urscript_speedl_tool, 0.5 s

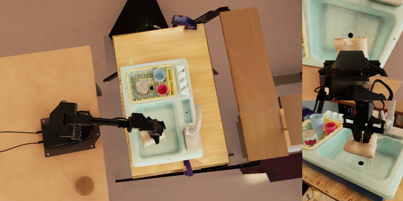R -2 1253 135, -3 100 0, 34 1 -94, 9. Camera 1381, -1 98 20, 100 1 0

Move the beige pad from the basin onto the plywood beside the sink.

speedl(in_tool([0.018, -0.100, -0.044, 0.00, 0.00, 0.00]), a=5)
rq_move(243)
